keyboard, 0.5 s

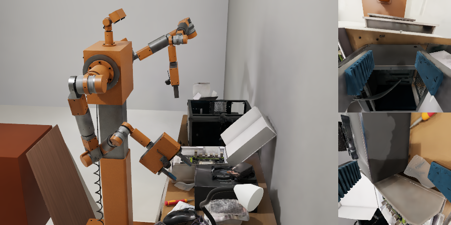R 50 759 1378, 76 64 -8, -63 77 7, 88. L 40 598 1936, 11 99 0, 1 0 100, 55. Camera 862, 0 34 94, 100 0 0

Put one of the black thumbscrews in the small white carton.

L> x32
